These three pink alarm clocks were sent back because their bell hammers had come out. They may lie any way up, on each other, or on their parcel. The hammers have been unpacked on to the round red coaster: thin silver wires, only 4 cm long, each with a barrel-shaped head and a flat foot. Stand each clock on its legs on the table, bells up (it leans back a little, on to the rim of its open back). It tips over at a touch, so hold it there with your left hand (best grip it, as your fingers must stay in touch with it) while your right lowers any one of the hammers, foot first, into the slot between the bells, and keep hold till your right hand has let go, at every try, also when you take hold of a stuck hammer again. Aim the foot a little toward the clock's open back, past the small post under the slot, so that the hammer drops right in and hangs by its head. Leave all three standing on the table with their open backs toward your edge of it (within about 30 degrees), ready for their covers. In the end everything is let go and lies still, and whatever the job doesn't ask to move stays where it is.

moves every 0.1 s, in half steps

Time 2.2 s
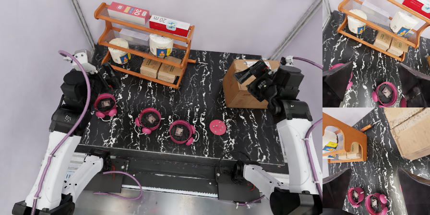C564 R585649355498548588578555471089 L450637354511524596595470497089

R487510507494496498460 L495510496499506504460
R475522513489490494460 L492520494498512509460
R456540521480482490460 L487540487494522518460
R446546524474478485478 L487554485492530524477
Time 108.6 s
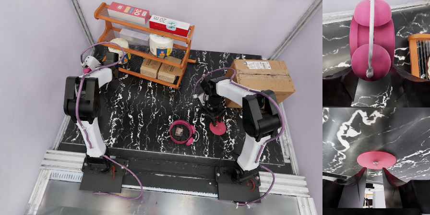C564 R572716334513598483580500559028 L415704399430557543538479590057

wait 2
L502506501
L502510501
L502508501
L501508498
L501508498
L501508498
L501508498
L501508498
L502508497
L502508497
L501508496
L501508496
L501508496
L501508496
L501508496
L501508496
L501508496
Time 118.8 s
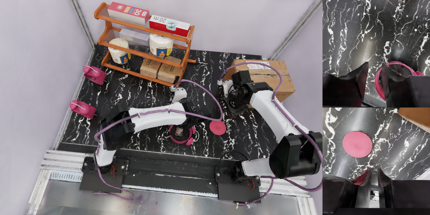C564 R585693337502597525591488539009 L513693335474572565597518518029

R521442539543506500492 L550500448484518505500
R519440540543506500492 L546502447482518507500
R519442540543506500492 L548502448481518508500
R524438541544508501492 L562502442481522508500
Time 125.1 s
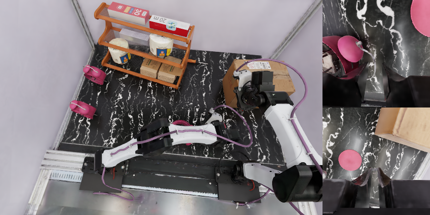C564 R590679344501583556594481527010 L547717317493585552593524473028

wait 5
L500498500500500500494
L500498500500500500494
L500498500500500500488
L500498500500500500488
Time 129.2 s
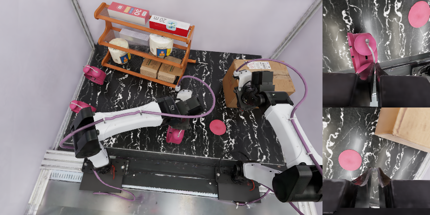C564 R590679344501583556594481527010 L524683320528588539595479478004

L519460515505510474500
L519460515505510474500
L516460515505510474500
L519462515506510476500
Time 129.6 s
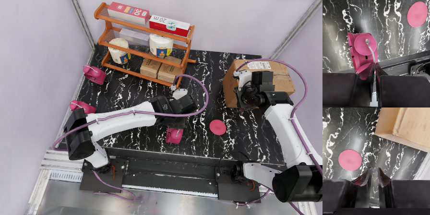C564 R590679344501583556594481527010 L522683321533587537594474479004

L525462514507510481500
L530462513509510482500
L533464513509510482500
L533464516509508482500
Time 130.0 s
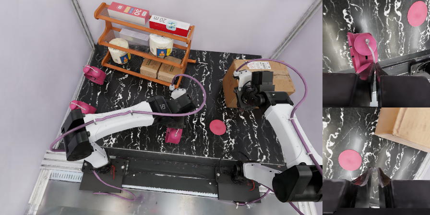C564 R590679344501583556594481527010 L521683321533587537594473478004

L532464514509508482500
L532464514509508482500
L529466512509506485500
L523470510507504488500
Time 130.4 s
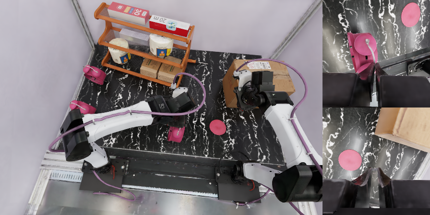C564 R590679344501583556594481527010 L524681322539584537592469474004

L517478508505500491500
L511484506
L508486503
L508488503
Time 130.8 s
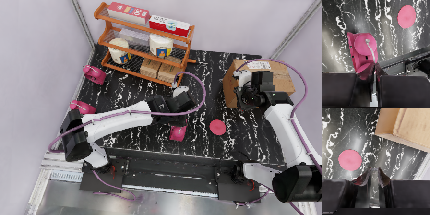C564 R590679344501583556594481527010 L525679322541583538591468473004

L506490502
L502494501
hold
hold
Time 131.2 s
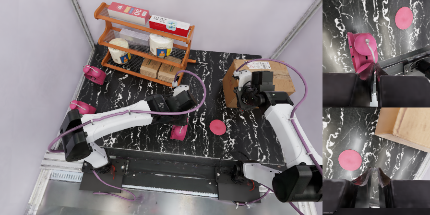C564 R590679344501583556594481527010 L526678322542582539590467473004

hold
L485500503498500499490
L471496505496500495496
L447496507496502489497
L427504507494504485497
L414518504491508485497
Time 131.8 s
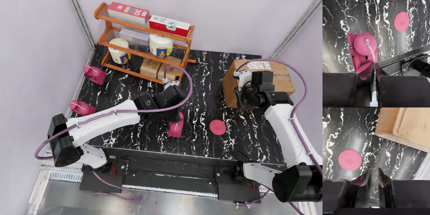C564 R590679344501583556594481527010 L517674325547579539588459476004

L414524504489512484497
L437526500491514485497
L444526497491516485497
L455524493491518483497
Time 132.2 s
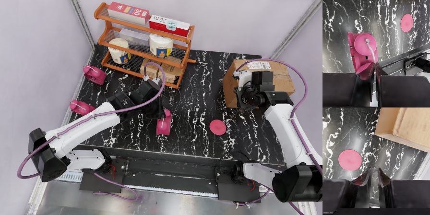C564 R590679344501583556594481527010 L504674328553576538585452479004

L463524492491518483497
L468530493491518485497
L479534489491518488497
L488536486491518488497
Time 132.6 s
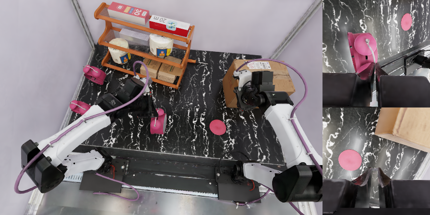C564 R590679344501583556594481527010 L496676330558573537582446478004

L495534484492518491497
L502532484493516492497
L507532485493516492497
L508534486493514492497
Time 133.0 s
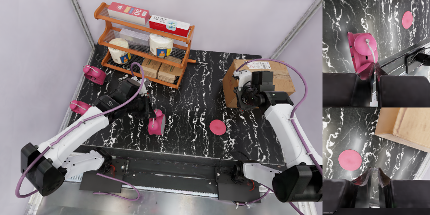C564 R590679344501583556594481527010 L494678330560572535580445477004

L507534485492512494497
L508534486494512495497
L509532485494510495497
L508534486494510495497
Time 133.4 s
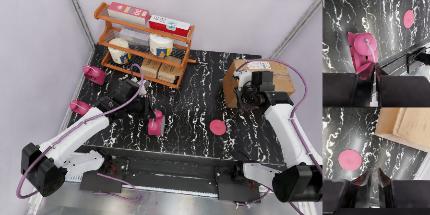C564 R590679344501583556594481527010 L494680330561572534579444476004

L508530486494510495497
L508526486494510495497
L509522485492510497497
L509522485492510497497
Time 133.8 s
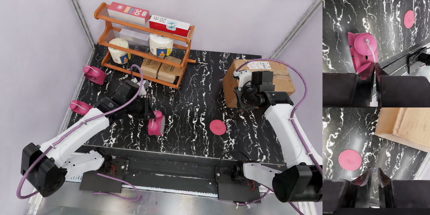C564 R590679344501583556594481527010 L494681330561571534579444476004

L509522485492510497497
L509522485492510497497
L508520483492508497497
L506516489494506498497
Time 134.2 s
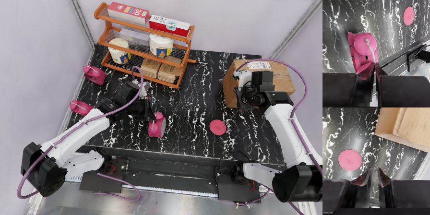C564 R590679344501583556594481527010 L494683328563571531578443475004

L505510494496504499497
L504504498
L502504501
hold
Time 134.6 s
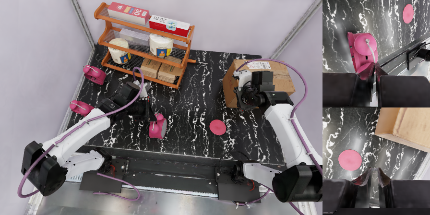C564 R590679344501583556594481527010 L495683328564571530577442474004

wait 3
L498506499
L498512499
L497512500
L498512499
L496510499
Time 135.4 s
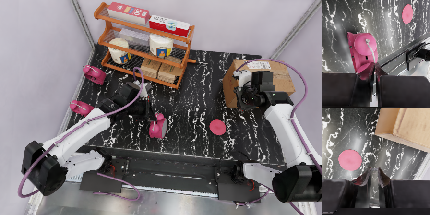C564 R590679344501583556594481527010 L495683328565570530576441473004

L496510499
L496512499
L496512499
L496510499
L494510498
L494510498
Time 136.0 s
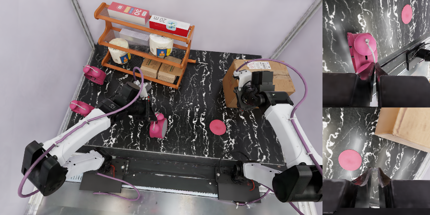C564 R590679344501583556594481527010 L496683328565570530576441473004

L494510498
L494510498
L494510498
L494510498
L494510498
L494510498
L494510498
R496478499 L496504499498498503540
R490456497503498502492 L497500498498498503540
R466448489507486510492 L497498498498498503540
R445446483514476518492 L498494499498498503540
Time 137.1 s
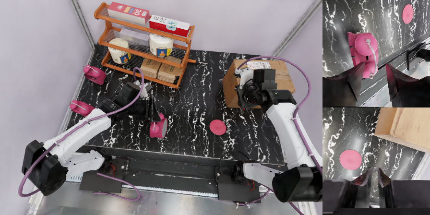C564 R590676344499582557594482528010 L496684328565570530576441473051

R420464469516466525492 L491478488505496506540
R401472461520458530492 L486462479510494510527
R392486460520454533492 L482460464522488514505
R391496461520452533492 L485460451531486519500
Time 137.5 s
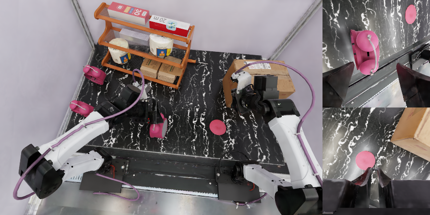C564 R578672338479576561590491542010 L495682325561571535579446471085

R390494468522452534492 L488480447538480522500
R390488473524452534492 L479514451540474526500
R388484474526452535492 L469546458541466532500
R388482474526452538492 L464554468544460531500
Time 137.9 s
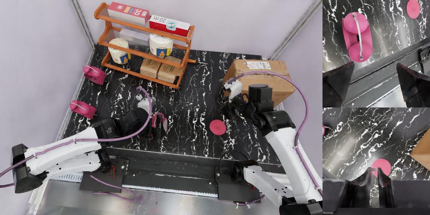C564 R564673333456567560580498560010 L496684313554568549584460462085

R393482475526454538492 L467556484545458527500
R396478475525456537492 L466560494546458523500
R416476481521464531492 L467548510538462517500
R415474480521464531492 L477538523534468508500
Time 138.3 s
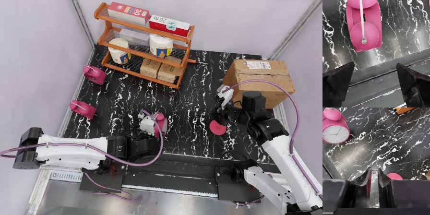C564 R551673330437555555567503574010 L494696307539566564592479466085

R411476474522462534492 L488532531529472502500
R399478467525456537492 L495512529522480497500
R394476464525454540492 L500498520518488496500
R393468465527454541492 L502480514513492493500
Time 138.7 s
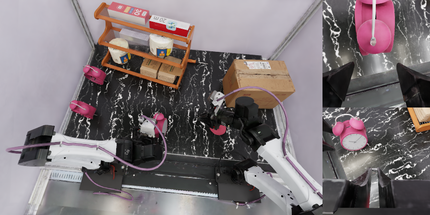C564 R539674325421541545552505585010 L493701310533562572594483472085

R394464467527456541492 L500480510512494494500
R422464477523466533492 L495484509510496497500
R430472486518474529492 L492486507510496500500
R438478492514480524492 L494488505507496500500
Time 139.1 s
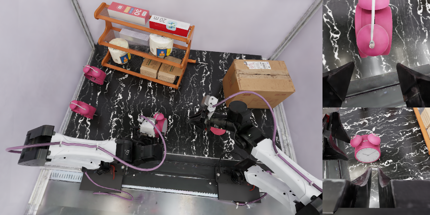C564 R527672322411527536538503592010 L493700311533559574594481473085

R436486488513480520492 L494490505506498502500
R441490488511482519492 L493494502
R461486492509488515492 L493496502
R468488496509492512492 L496498499
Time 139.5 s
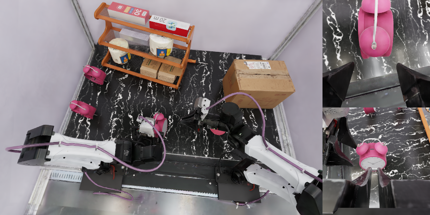C564 R520673321407522530531503595010 L493699311532557575595482473085

R474490498507494510492
R474496498505496506492
R476502499504498505492 L504496498
R477502500 L506496499
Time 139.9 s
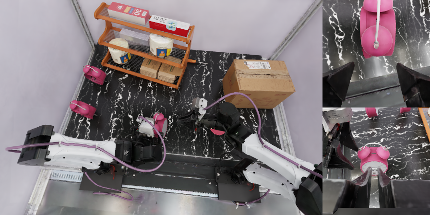C564 R517673321406519527528501596010 L492699311531558576595484473085

R478502503 L506496499
R480502503 L506496499
R486498502 L506496499
R490494500 L506496499
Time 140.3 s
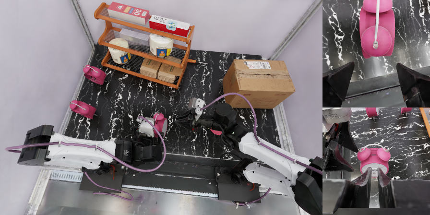C564 R515674322406519527528501596010 L492699311531558576595484473085

R496492499 L506498499
R494494498
R495496496
R495496496
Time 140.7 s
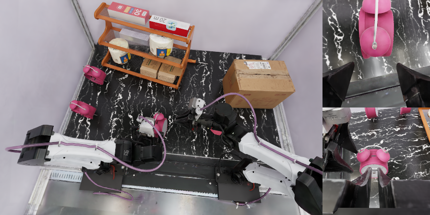C564 R514673322406518528528501596010 L492699311532557576595483473085

R497496498
hold
hold
hold
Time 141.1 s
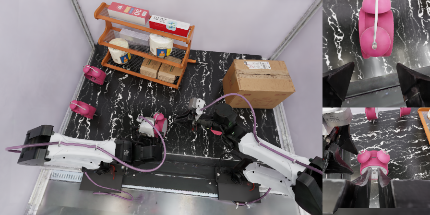C564 R514673322406517528528501596010 L492699311532557576595483473085

hold
hold
hold
hold
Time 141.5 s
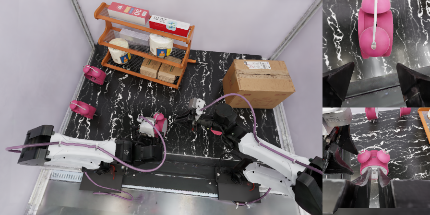C564 R514673322406517528529501596010 L493699311532557575595483473085

hold
R479510504
R458518508
R443524512 L502506507
R444518517503502500492 L506512512500500497500
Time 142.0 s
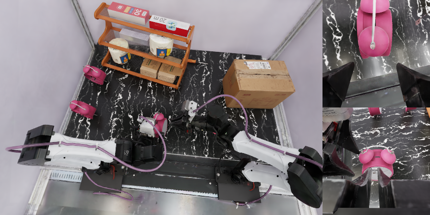C564 R508680321406521525526503596010 L493699311533557575594482472085

R454494523508504503492 L507514513
R470472525509504507492 L505522519
R480458525511504509492 L501530518
R486456522510504510492 L497534520
